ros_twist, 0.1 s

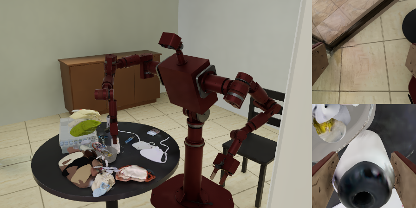R 583 -106 90, -1 0 -100, -52 -85 1, 43. L 267 406 -54, 68 0 -73, -25 -94 -23, 74. Base. Camera 1343 1175 850, -60 -72 -34, -77 64 0

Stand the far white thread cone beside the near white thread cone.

right_twist: {linear: {x: -0.004, y: 0.004, z: 0.009}, angular: {x: 0.01, y: -0.05, z: 0.00}}
right_gripper: {position: 0.025}
left_twist: {linear: {x: 0.000, y: 0.000, z: 0.000}, angular: {x: 0.00, y: 0.00, z: 0.00}}
left_gripper: {position: 0.074}
cmd_vel: {linear: {x: 0.000, y: 0.000}, angular: {z: 0.00}}
